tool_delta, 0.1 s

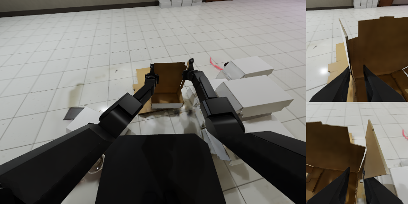R 255 492 533, -10 62 78, 99 -1 13, 32. L -2 505 528, 9 46 89, 99 0 -10, 31. Base. Camera 818, 0 87 49, 100 0 0

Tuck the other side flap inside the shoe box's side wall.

R499495500500500500501 L499499499500500500501 B500500500
